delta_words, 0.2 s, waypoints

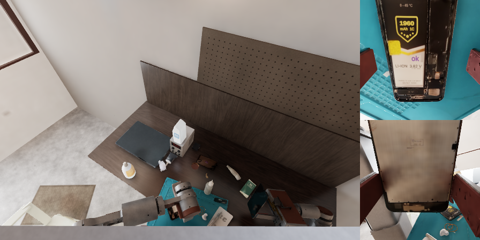R 309 739 176, -99 -15 4, -2 33 94, 65. L 19 947 219, 0 100 1, 37 1 -93, 84. Base. Camera 981, 1 76 64, 100 -1 0

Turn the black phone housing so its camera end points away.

R right 0 tipaway 0 close 10 L right 3 down 15 away 7 ccw 1 close 4 B500499500
